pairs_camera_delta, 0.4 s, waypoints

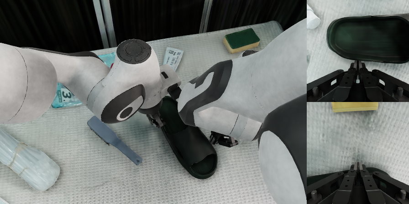R 174 104 878, -11 57 81, 40 77 -49, 2. L -1 50 902, 11 46 88, 51 73 -45, 1. Camera 849, 0 -49 -87

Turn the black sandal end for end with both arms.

R: position x=-12 y=+24 z=-18 rotation rx=-3.1 ry=+11.7 rz=+18.0 grip=-1 | L: position x=+31 y=-32 z=+21 rotation rx=-1.9 ry=+10.1 rz=+16.7 grip=-1
